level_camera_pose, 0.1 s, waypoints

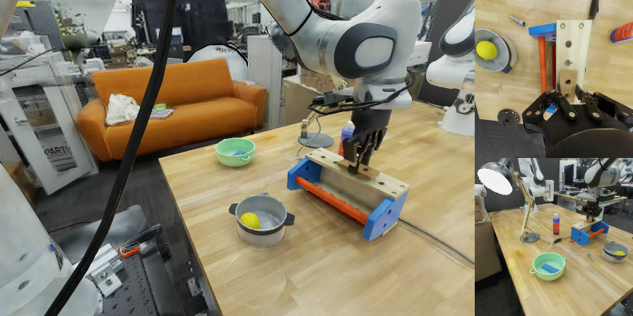R 283 320 497, 0 100 0, 83 0 56, 40. Camera 457, -3 49 87, 100 5 0
R571580374500600500583500556040

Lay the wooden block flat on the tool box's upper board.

R570579374500600500582500557001
